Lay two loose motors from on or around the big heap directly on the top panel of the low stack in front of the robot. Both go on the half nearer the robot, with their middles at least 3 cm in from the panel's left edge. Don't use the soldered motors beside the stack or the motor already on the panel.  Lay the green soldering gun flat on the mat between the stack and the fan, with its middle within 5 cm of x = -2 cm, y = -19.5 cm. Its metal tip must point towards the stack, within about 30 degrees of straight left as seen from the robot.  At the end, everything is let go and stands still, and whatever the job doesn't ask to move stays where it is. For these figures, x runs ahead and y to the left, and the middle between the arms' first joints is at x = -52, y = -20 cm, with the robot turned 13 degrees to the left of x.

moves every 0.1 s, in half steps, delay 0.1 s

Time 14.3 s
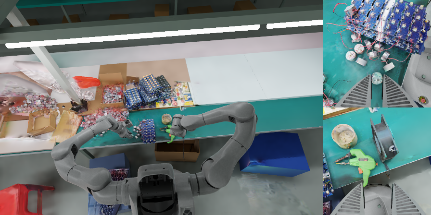C556 R518792383506597522597500474062e589674346 L427821398527595513544500410023e369695324

L477418492
L484446497
L494480502
L500496498
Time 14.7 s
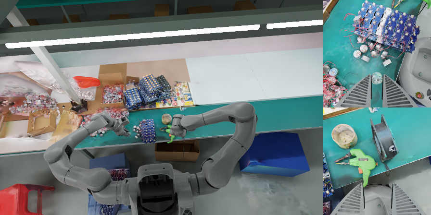C556 R518792383506597522597500474062e589674346 L423809397527595514544500410023e366690320

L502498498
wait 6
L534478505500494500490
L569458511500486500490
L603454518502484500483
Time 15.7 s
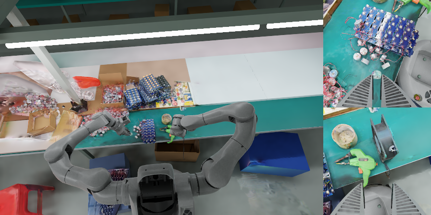C556 R518792383506597522597500474062e589674346 L428806397527595515548500412008e367690321

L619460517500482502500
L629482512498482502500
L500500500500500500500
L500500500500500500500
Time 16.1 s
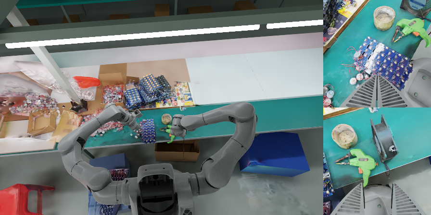C556 R518792383506597522597500474062e589674346 L448799400526595517557500418000e374694331

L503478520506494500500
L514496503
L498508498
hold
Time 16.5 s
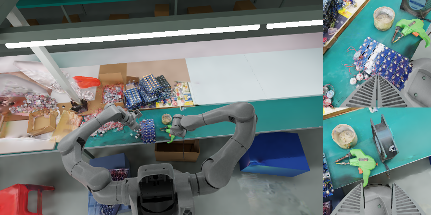C556 R518792383506597522597500474062e589674346 L448796403525595521560502420000e374694331

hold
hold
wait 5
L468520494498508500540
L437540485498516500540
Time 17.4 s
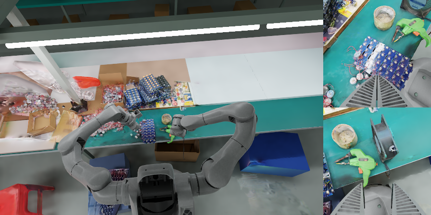C556 R518792383506597522597500474062e589674346 L447798402525595520558501419006e373694330

L411540487500520500528
L403542489500522500506
L412536492500518500500
L424532494500514500500
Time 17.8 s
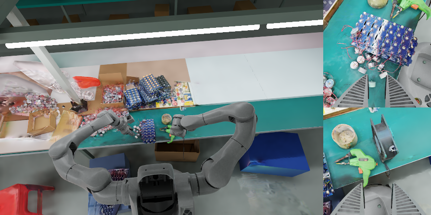C556 R518792383506597522597500474062e589674346 L430808398527595514545500411038e368691324

L458516499500506500500
L486502503
L500496502
L500496502
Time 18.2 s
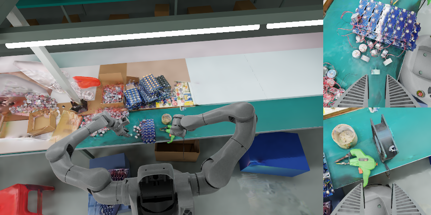C556 R518792383506597522597500474062e589674346 L423812397527595512541500409038e367691321

L500496502
L500496502
L500496502
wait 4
L506520504
L511542509
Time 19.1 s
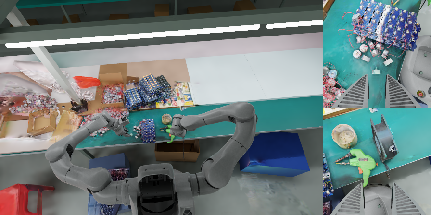C556 R518792383506597522597500474062e589674346 L423812398527595513542500409038e367691321

L516548505
L516544501
L512530499
L508520499
